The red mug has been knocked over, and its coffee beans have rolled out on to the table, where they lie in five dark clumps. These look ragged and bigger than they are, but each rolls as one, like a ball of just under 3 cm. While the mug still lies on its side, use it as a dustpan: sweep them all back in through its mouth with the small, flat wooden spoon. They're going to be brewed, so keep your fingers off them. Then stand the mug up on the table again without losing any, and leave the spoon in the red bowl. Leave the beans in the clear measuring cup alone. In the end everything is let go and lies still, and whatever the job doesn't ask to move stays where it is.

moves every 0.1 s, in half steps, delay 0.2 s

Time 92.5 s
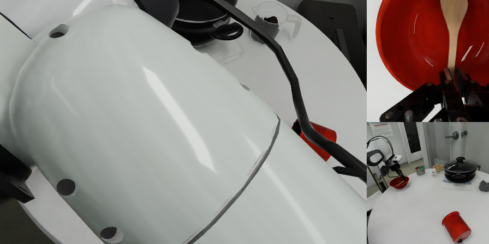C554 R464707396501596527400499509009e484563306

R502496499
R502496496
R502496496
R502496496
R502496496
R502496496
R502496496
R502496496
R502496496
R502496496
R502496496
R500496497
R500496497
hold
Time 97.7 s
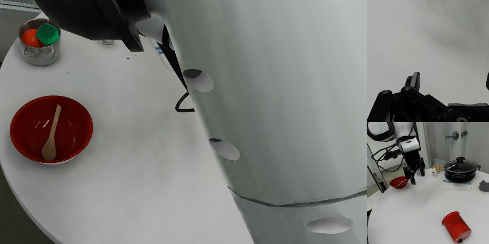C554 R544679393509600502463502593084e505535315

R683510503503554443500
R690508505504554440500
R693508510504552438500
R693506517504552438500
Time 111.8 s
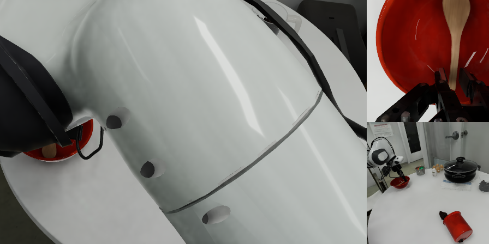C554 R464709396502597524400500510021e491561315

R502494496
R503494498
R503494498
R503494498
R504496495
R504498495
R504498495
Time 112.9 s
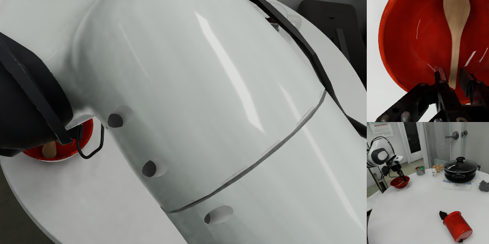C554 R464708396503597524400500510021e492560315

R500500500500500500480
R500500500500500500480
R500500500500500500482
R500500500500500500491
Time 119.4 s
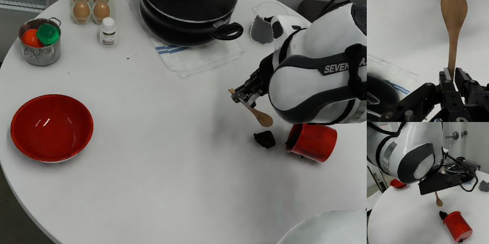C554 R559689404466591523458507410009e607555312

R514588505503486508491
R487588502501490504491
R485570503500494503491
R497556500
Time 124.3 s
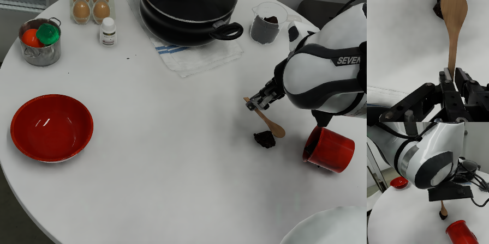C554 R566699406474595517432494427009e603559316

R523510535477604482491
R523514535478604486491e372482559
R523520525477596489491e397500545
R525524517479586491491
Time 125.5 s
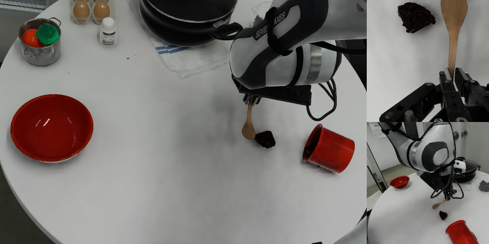C554 R568706414501600505401500515009e570555335

R507512492
R504508495
R503504498
hold
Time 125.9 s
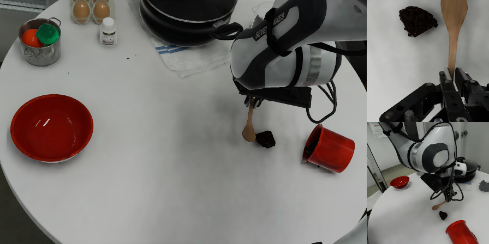C554 R569707413501600503402501518009e570556335

hold
hold
hold
hold
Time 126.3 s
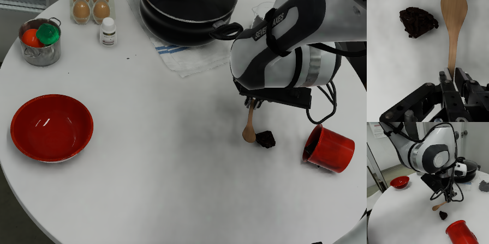C554 R569707413501600503402501518009e570557335

hold
hold
R499512491
R497520485
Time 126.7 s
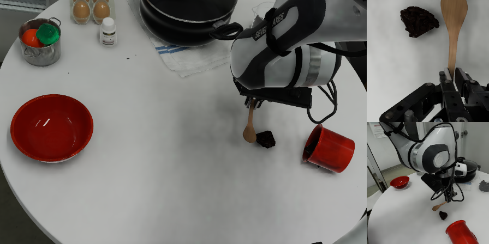C554 R570707413501600503401501517009e570557335

R495524484
R494528485
R493526490
R494524495
R496518501506502501491
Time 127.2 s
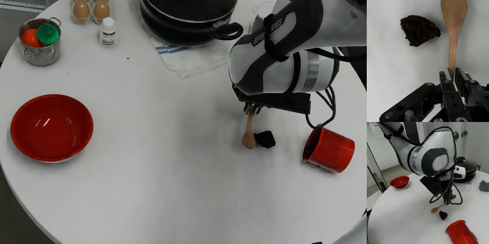C554 R569711410501600501401501516009e570559335

R496518505506502501491
R498518507506502501491
R497520510506502501491
R497516510508502501491
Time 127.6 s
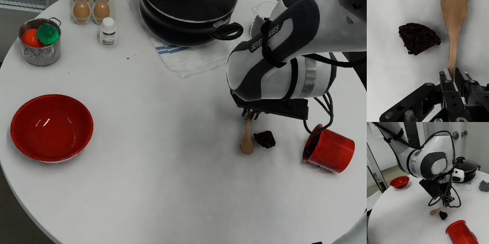C554 R569713409501600500401501516009e570560336

R498512511508502501491
R498508511507502500491
R497504510506502501491
R495502511
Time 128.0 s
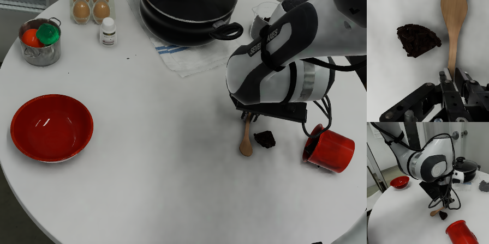C554 R569715409501600501401501517009e570561336

R497502510
R496504508
R498504504
hold
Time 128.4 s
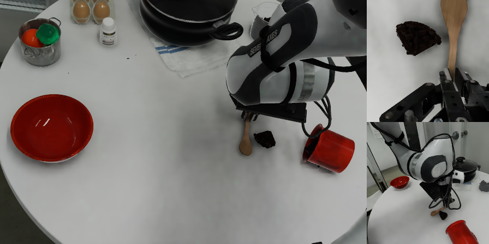C554 R569715410501600503401500517009e570562336

hold
hold
hold
hold
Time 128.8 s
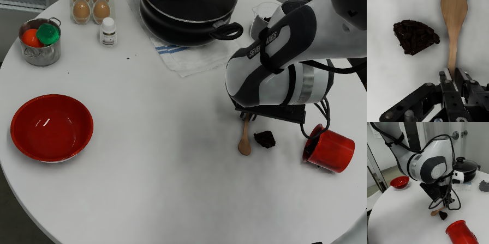C554 R569716410500600503401500517009e570562336

R500500500500500500517
R500500500500500500517
R500500500500500500516
R500500500500500500508
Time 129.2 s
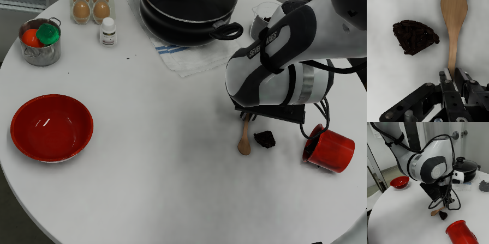C554 R569716410500600503402500518017e570562336

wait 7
R500474500
R500450500
R499402498
R498360494
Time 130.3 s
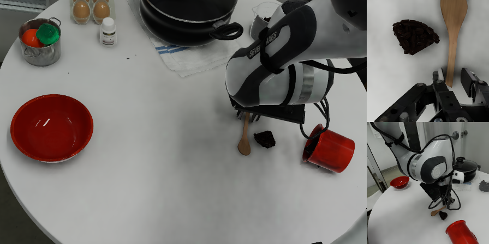C554 R569715411500600504402500518026e570560336

R508336477499514498508
R521326457498528497508
R543370434498558494523
R560416416500582493516
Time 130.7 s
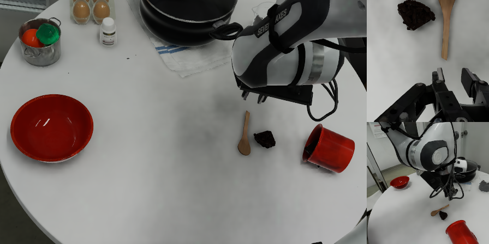C554 R570698416501600509403499523034e569550333

R571456411504600492531
R570478417509606491522
R568486423510610490531
R570484429512610489522
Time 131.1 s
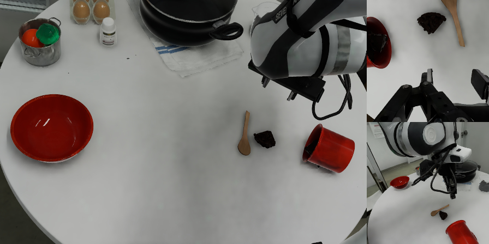C554 R582689408510599509422502563061e564539330

R577480432513606473516
R581478431511602460507e341510507
R584480432508600450500
R583488434506596444500
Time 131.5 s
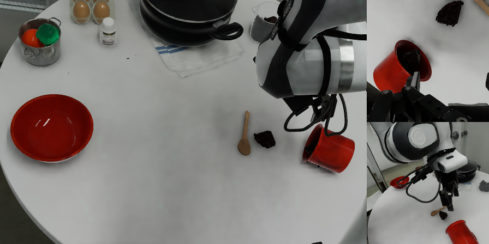C554 R595688399526596505467504594084e550539331

R580496439503588446500
R582502445502580449500
R572514460501562460500
R559524469500546470500
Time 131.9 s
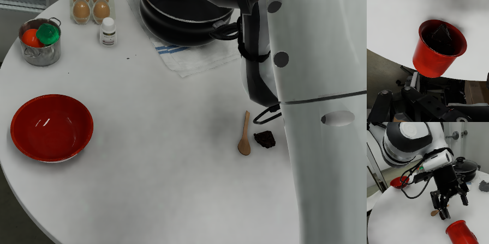C554 R605686391550586490513504599084e529546332

R541522478500530483500
R524514482499518491500
R514506485496512498500
R505500484496510501500
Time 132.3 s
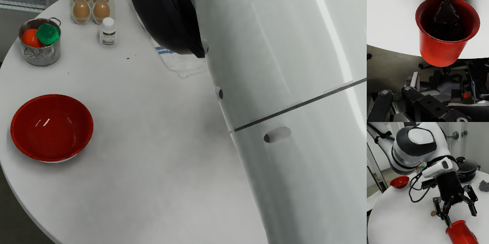C554 R612689389559579483529499596084e523555333

R501496484497510502500
R501498482497510502500
R501498484497506502500
R499500488
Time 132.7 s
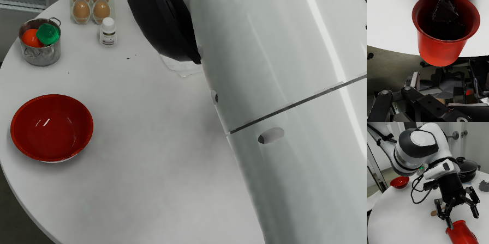C554 R613689388559579482532498595084e522557334

R498500494
R498498497
R499498498
hold
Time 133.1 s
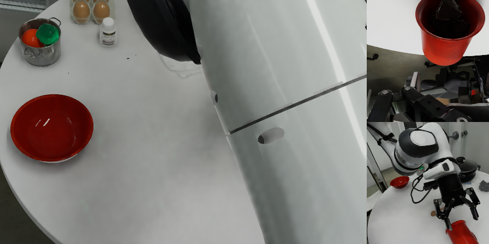C554 R613689387558579480534499594084e522557334

hold
hold
hold
hold
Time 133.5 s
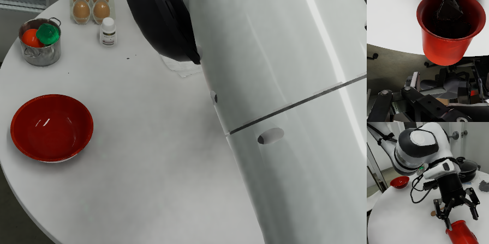C554 R613689387558579480533500594084e522557334

R498520497500498500500
R498540497500496500500
R498558497
R500570500
R503558508
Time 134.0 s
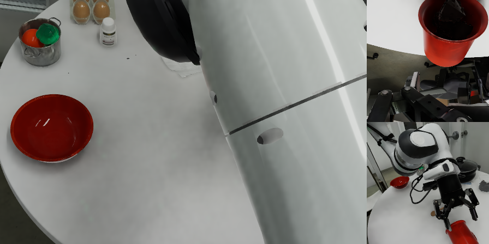C554 R612691386558578479532502595084e522559334

R507558512
R509554516506498501500
R507552517507500502500
R507544517508500501500
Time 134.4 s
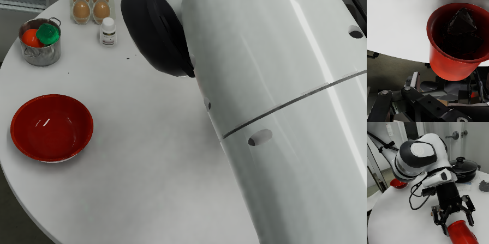C554 R612697384559578478531503595084e522563335

R505542516508500501500
R505538516507500500500
R502540516507500500500
R503540515507502500500
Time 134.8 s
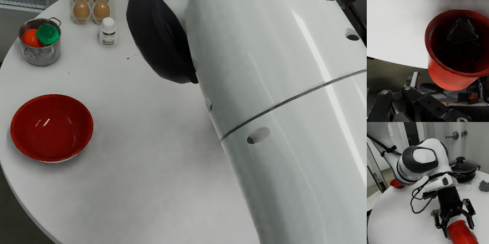C554 R613700385559578478530503595084e523566335

R502542513507502500500
R504538512507502500500
R501534509508502501500
R503530508508502501500
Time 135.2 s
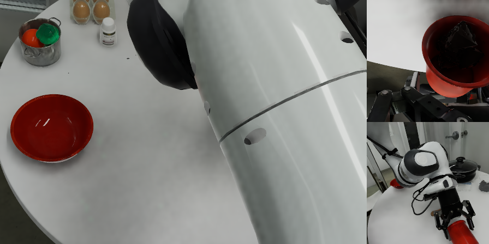C554 R613703385559578479530503595084e523568336

R501526509508502501500
R503522510508502501500
R501522512508502501500
R503518508506502501500
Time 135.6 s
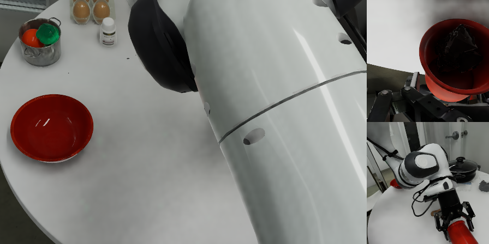C554 R613704385559578479530503595084e524570336

R505512506
R504506505
R501500504
hold
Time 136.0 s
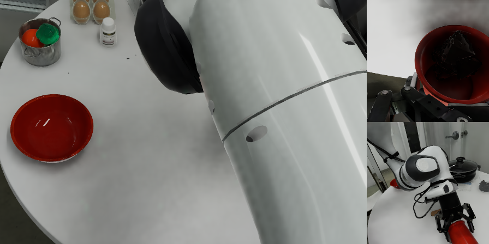C554 R613707386558579481531500595084e525571336

hold
hold
hold
hold
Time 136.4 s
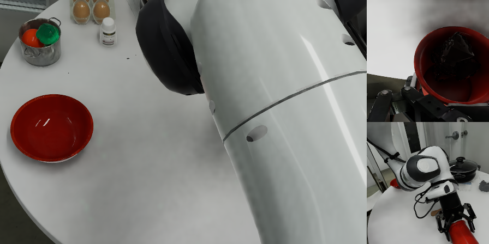C554 R613707387558579481531500595084e525571336

hold
hold
hold
hold
hold
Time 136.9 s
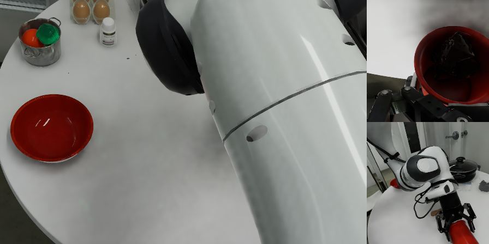C554 R613707387558579481531500595084e525571336

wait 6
R498498497500500500460
R498498497500500500460
R499498498500500500460
R499498498500500500460
R499498498500500500460
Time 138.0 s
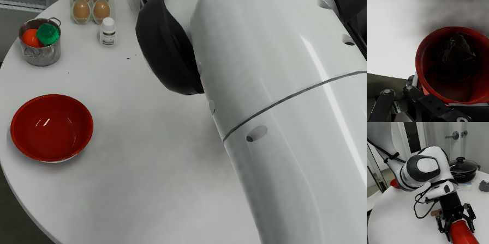C554 R613707387558579481531500595081e525571336

R499498498500500500460
hold
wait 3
R500484500504500509490
R498470501507500520490
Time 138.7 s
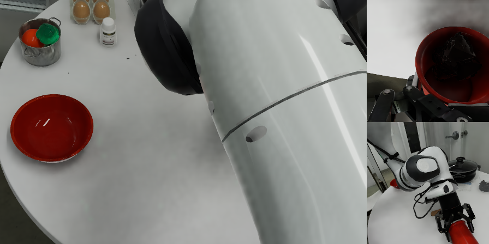C554 R613707386558579481531501595081e526570336

R498454501511500532490
R497444502512500543490
R483444507513498552490
R468444511514496557490
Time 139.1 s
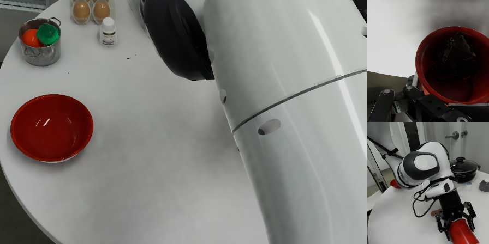C554 R613703386552584484531499595081e531562336

R444456518515492558490
R426466524516490555490
R417474526516490555490
R414480525514490554490
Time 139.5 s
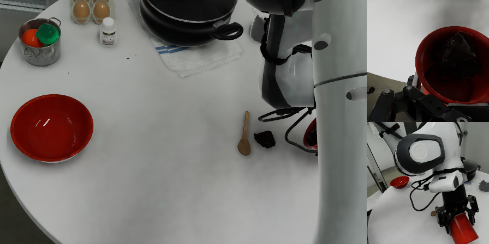C554 R608696388528595490529502596081e548547335

R419484525514490554490
R423486524514490554490
R428488520513490552490
R435490516511490546490
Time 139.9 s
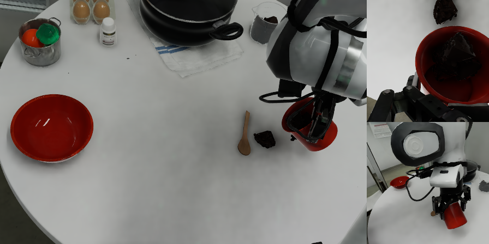C554 R594693393502600498524502597081e563539330

R448492511508492539490
R454496509506494532490
R459498508504496529490
R464500509504496526490
